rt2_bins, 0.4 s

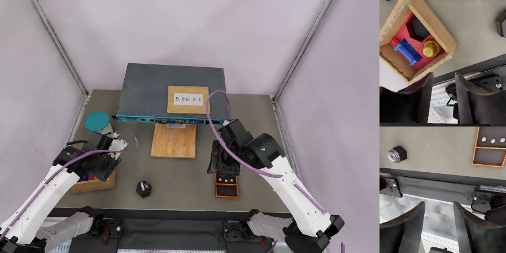R 153 -150 278, 29 30 -91, -3 -95 -32, 46. L 179 275 178, 39 3 -92, -49 -84 -23, 36. Camera -140 -46 964, 57 -1 -82, 2 -100 3

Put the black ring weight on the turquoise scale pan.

0 128 128 128 128 128 128 121 118 96 121 168 144 42 154
